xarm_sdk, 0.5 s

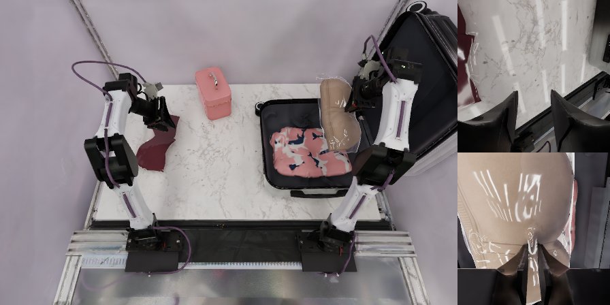R 405 -383 265, 47 16 -87, -3 -98 -20, 11. L 391 267 184, 23 -58 -78, -11 -82 57, 38. Camera -171 15 960, 50 2 -87, 1 -100 -2
right.set_servo_cartesian([405.3, -382.9, 265.4, -167.1, -27.0, -7.7])
right.set_gripper_position(115)
left.set_servo_cartesian([390.8, 266.8, 183.6, 144.2, -14.7, 2.6])
left.set_gripper_position(386)

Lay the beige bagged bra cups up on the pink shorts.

right.set_servo_cartesian([378.2, -418.3, 105.5, -179.9, -13.8, 0.8])
right.set_gripper_position(0)
left.set_servo_cartesian([430.5, 350.1, 121.2, 176.1, -19.8, -10.0])
left.set_gripper_position(381)
